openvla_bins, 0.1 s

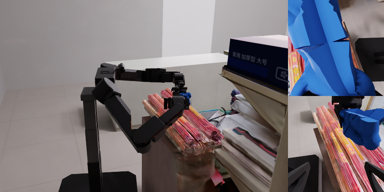R 192 55 1607, 4 15 99, 100 2 -5, 99. L 242 36 1786, 2 96 -26, -100 1 -5, 39. Base. Camera 516, 0 -94 -34

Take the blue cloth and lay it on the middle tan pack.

128 128 128 128 128 128 252 125 126 131 128 129 128 0 128 128 128
